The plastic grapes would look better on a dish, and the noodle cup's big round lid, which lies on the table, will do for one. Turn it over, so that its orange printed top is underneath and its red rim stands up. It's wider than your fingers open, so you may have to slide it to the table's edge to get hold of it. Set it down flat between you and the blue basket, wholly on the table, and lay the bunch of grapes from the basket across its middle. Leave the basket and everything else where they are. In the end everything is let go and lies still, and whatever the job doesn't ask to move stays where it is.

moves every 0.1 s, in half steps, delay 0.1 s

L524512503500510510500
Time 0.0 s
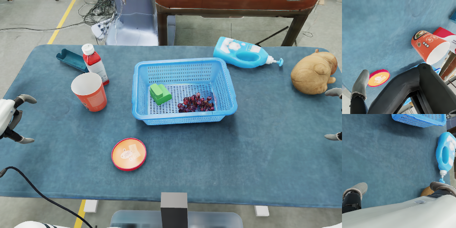C556 R602630332466579552508447585103e617561250 L397633334539582542502454589096e381558259

L546524504503522522500
L562528505503528524500
L560526505503526524500
L560526505503526524500
L560530505501526524500
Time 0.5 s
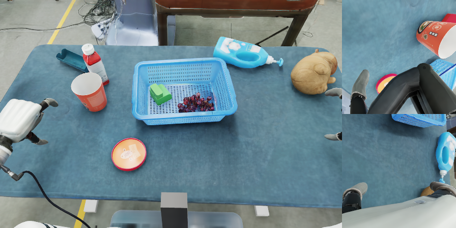C556 R602630332466579552508447585103e617561250 L409639335529588538528454584096e382563263

L560530505501526524500
L560528505503528524500
L558530505503528524500
L558530505501526524500
L560528503501526524495
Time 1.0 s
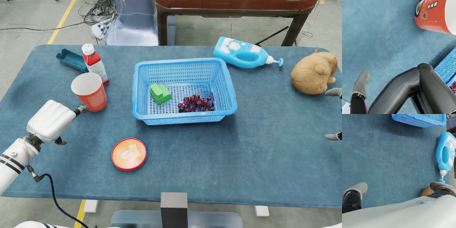C556 R602630332466579552508447585103e617561250 L423646336516592535557463573096e385566270

L562528503501526524495
L562530503501526524500
L562528503501528524500
L562528503501528524500
L562528503501526524500
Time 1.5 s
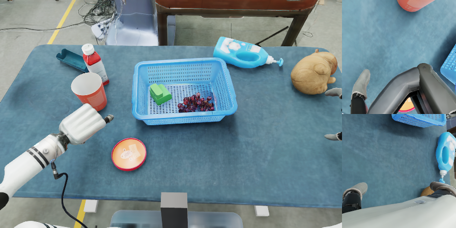C556 R602630332466579552508447585103e617561250 L438653338502594535580478556093e389568278

L556528503501524520500
L546522504501520516500
L536518502503516516500
L522510501500508508500
L520508501498506506500
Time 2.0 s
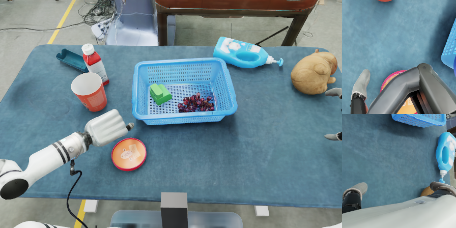C556 R602630332466579552508447585103e617561250 L450659338493593537591491540093e393569285

L518508503500508508500
L522508501500508506500
L518506501500508506500
L516506501500506506500
L514506501502506506500
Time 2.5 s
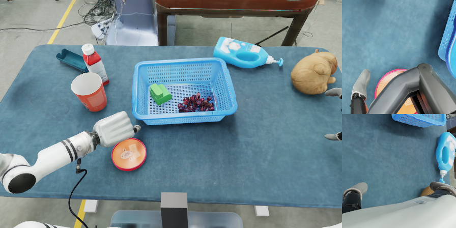C556 R602630332466579552508447585103e617561250 L454661339489592538594497535093e395569288

L516506499500506506500
L512506501500506504500
L508502502
hold
hold
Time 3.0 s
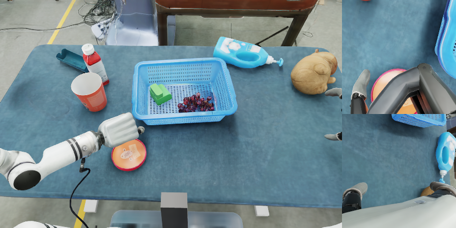C556 R602630332466579552508447585103e617561250 L456662339488591539595500531093e397570290

hold
L502528498
L502554494
L503552480
L503536472
L500518454
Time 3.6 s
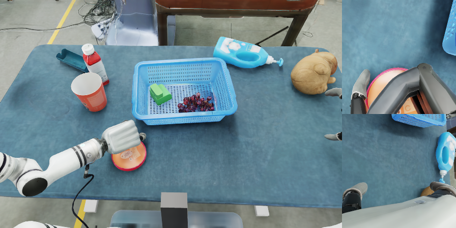C556 R602630332466579552508447585103e617561250 L457671337488591539595500531093e398576288

L497506440
L499500428
L497502426
L498502450
L498500454
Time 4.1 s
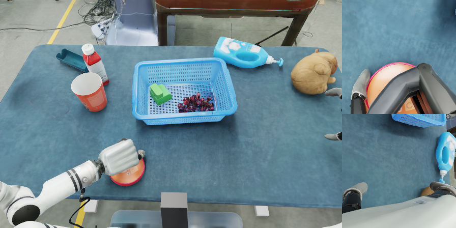C556 R602630332466579552508447585103e617561250 L456672322487591539595500530093e395580281

L500498450
L499502446
L499500470
L499500476
L499500476
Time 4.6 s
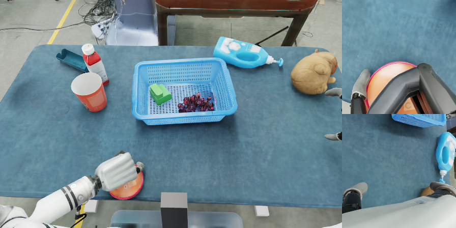C556 R602630332466579552508447585103e617561250 L456672312488591539595500531093e392582275

L501500474
L501500478
L501500482
L499500482
L499500482
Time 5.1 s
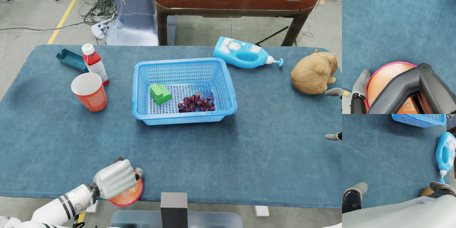C556 R602630332466579552508447585103e617561250 L455672307488591539595500531093e392583272

L501498484
L501498486
L500500492
hold
hold
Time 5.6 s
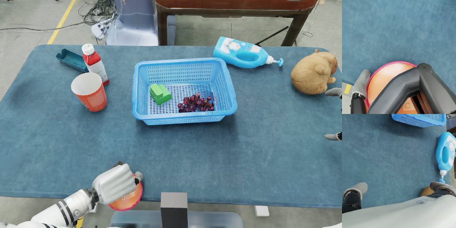C556 R602630332466579552508447585103e617561250 L455672304488591539595500531093e391583271

hold
L500500494
L499500488
L500472496506510510505
L502442506515518519505
L498442504517522521500
L496456496515524521500
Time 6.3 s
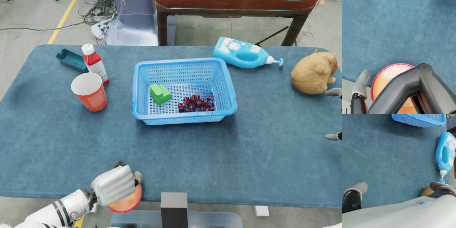C556 R602630332466579552508447585103e617561250 L456665303483587547597507522093e389578271

L493470486517524521500
L493480480517524521500
L491492470515524521495
L491496468517524521495
L490498464517524523500
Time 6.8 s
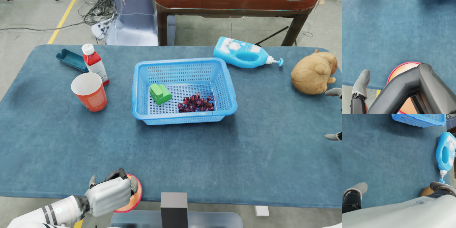C556 R602630332466579552508447585103e617561250 L454658299480574565597524503093e386571272

L490500464515522523500
L490502464515522521494
L490502466517522521494
L488502467517524521495
L488502465515524521500
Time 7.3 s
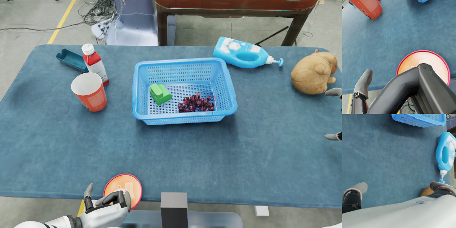C556 R602630332466579552508447585103e617561250 L452658290482557580589544488086e385570267

L488502467517524523500
L488502467515522523500
L489504469515522521494
L491504470515522521494
L491506472517522523495
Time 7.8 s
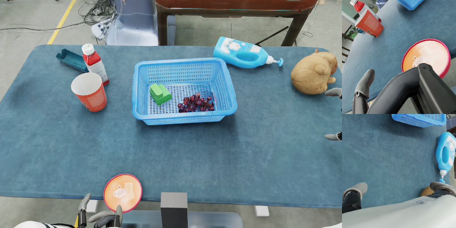C556 R602630332466579552508447585103e617561250 L450658282492540591574564479080e383568261

L491508476517522521500
L491510482515522521500
L491512484517522523500
L491514488517522523494
L492518490515522521494
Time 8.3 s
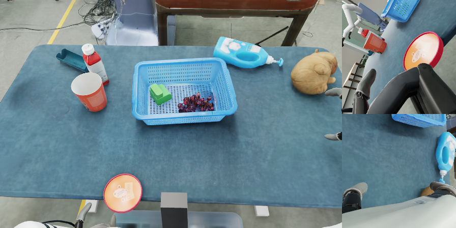C556 R602630332466579552508447585103e617561250 L448660277507523597553581477075e382567255

L494518494517522521494
L496518494517522523500
L496520496515520521500
L496522500515520521500
L496524502517522521494
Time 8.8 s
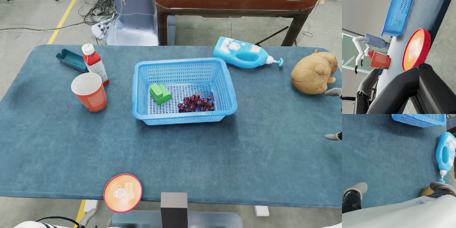C556 R602630332466579552508447585103e617561250 L448665275525510596530594482067e382568248

L496524502517520521494
L498514502509510514500
L496512502506506510500
L500512502511514514500
L498516502511514514500
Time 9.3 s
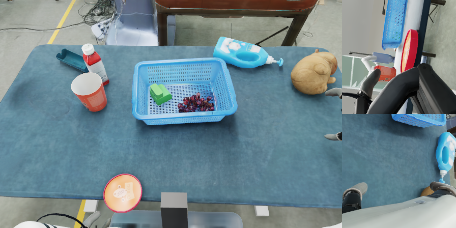C556 R602630332466579552508447585103e617561250 L448669275540503592513599491062e383570241

L496516502509512512493
L498516502511514514493
L498514502511514516500
L498508502506506508500
L496504502
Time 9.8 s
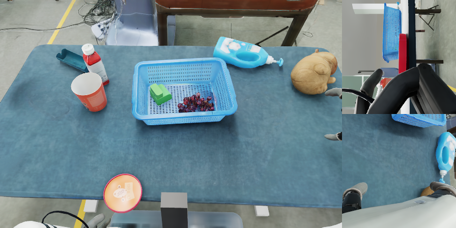C556 R602630332466579552508447585103e617561250 L448673275551500586500600500055e384572236

hold
hold
hold
hold
L511500522
L522500541
